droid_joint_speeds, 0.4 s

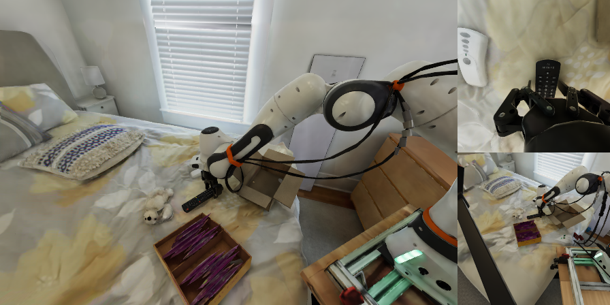R joints 30 65 9 -76 -13 141 -61, 573 435 -7, 1 0 -100, -97 -24 -1, 72. Camera 26 615 624, 74 -36 -56, -42 -91 4

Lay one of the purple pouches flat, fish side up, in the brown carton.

[-0.02, -0.35, 0.04, -0.24, 0.03, -0.11, 0.01, 0.19]
